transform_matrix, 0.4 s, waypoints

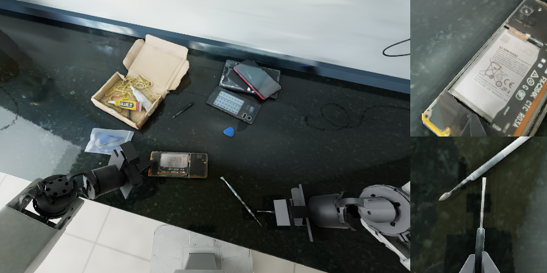R 246 -201 40, -2 42 -91, 100 4 -1, 5. L 362 128 21, 46 -66 -60, -82 -58 1, 0. Camera 240 -15 524, 38 0 -93, 2 -100 0
right matrix: -0.033 0.999 -0.024 0.246 0.906 0.040 0.421 -0.201 0.422 -0.007 -0.907 0.040; gripper: 0.005
left matrix: 0.355 -0.816 0.457 0.362 -0.484 -0.578 -0.657 0.128 0.800 0.012 -0.600 0.021; gripper: 0.000

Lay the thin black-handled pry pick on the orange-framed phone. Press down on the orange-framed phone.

right matrix: -0.029 0.999 -0.013 0.294 0.905 0.032 0.424 -0.121 0.424 0.000 -0.905 0.051; gripper: 0.000
left matrix: 0.356 -0.816 0.455 0.362 -0.483 -0.578 -0.658 0.128 0.800 0.015 -0.600 0.021
